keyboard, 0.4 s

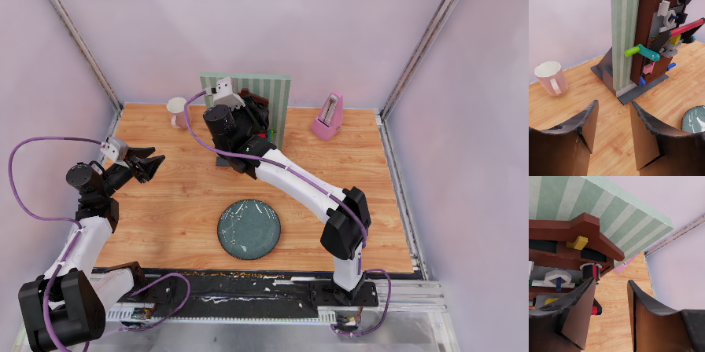R -3 576 540, 27 14 95, 82 -56 -15, 37. L -295 662 456, 62 -4 79, 79 1 -62, 38. Camera 917, 2 86 50, 100 -2 0

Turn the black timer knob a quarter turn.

R> d2 r4 w6 i1 l1 L> x1
